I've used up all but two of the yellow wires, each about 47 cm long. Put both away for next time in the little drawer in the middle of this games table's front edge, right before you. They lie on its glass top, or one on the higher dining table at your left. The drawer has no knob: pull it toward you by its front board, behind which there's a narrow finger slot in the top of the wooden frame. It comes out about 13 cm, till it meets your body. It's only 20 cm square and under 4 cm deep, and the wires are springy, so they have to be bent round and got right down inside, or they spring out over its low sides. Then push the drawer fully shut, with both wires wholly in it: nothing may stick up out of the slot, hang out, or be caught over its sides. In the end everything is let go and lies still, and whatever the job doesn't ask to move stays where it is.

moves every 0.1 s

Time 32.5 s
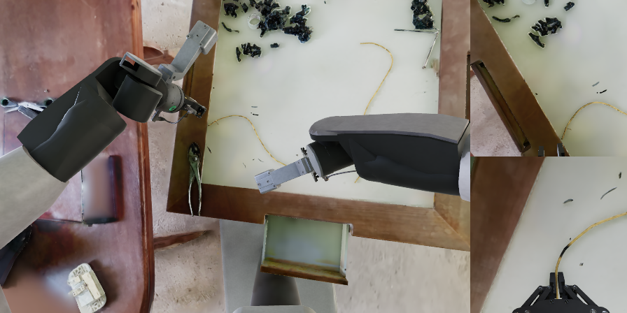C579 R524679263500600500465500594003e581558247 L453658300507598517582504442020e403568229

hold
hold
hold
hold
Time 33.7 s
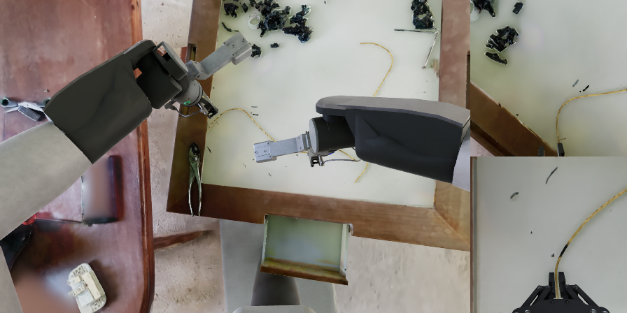C579 R525679272501600500491500600011e584564245 L462664302507599510555504417020e416560237

R502490499500506500514 L509508503498514503500
R506480499500512500500 L508508504498513503500
R512483499500516501500 L509508504498513503500
R517491499500517501500 L509508504498514503500
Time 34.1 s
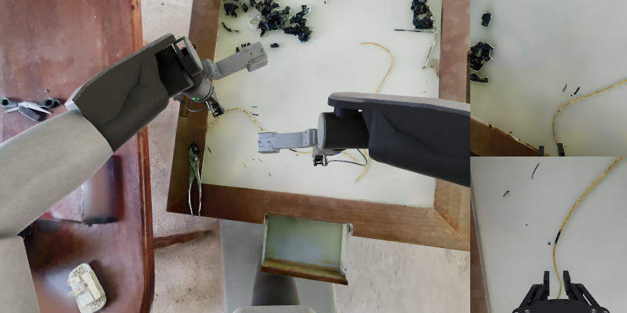C579 R529674272501600500509500600019e590564243 L466667303505600505538503407020e425560240

R522498495500518500500 L509508504499514503500
R522499493500518501500 L509508503499513503500
R522500492499518501500 L509510502498514503500
R522500493499518500500e519503485 L510510502498514503500
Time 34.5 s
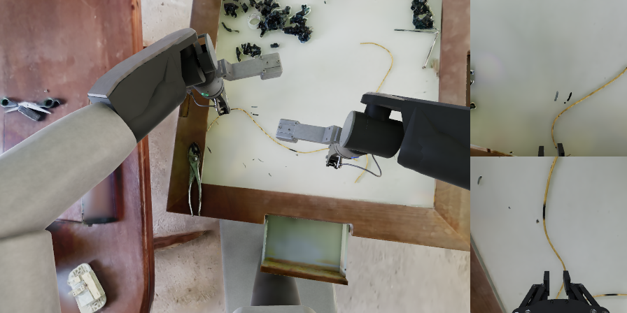C579 R538673270500600500534500594019e599568236 L470670304502600502518502402020e433561242

R520500494499517500500e516499488 L509509502498512502500e514516502
R518499496500514500500 L507508502498510502500e509517500
R515499498500511500500 L509507501498507500500
R508500496500506501500 L507504500499504500500
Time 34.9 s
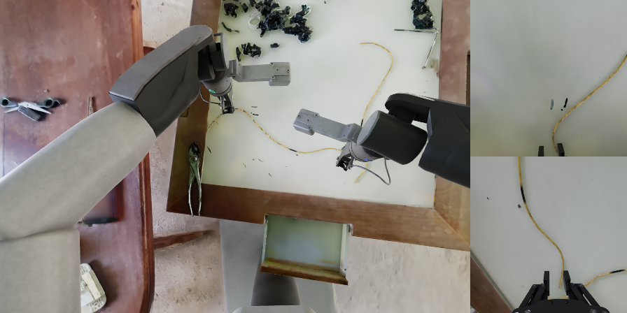C579 R545673269501600500551500586019e604568232 L473672305500600500505500400020e438566243

R506500497500505501500e502490500 L502502500
R505500497500506500500e500487502 L498501500
R509498501501505499500 L499501499
R506498500500505500500 Le495506499
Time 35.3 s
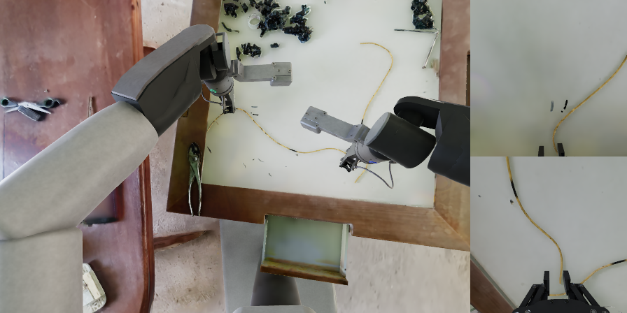C579 R547673268500600500558500582019e605565232 L473672306499600500504500400020e438566243

R507499498500506500500 Le495506499
R507500499500506500500e501490499 L502502498
R504500498500503500500e498487503
R503498502
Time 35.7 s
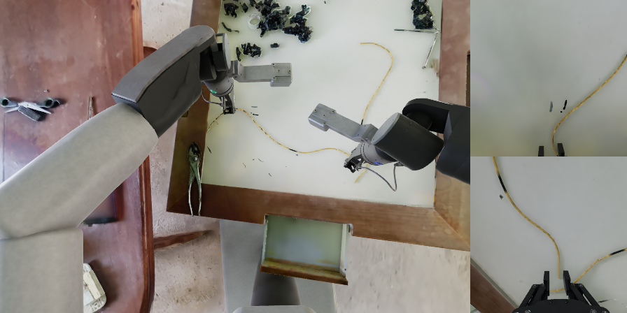C579 R550674267501600500563500578019e606563231 L473673305500600500504500400020e437567243

R499498501
hold
hold
hold
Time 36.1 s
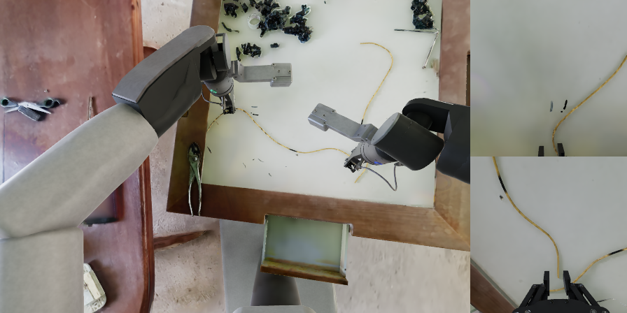C579 R550673267501600500563500578019e606563231 L473673305500600500504500400020e437568243

hold
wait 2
R500503501 L500502499
R501506501500499500500 L500505498
R503508502500498500500 L500507497500501500500
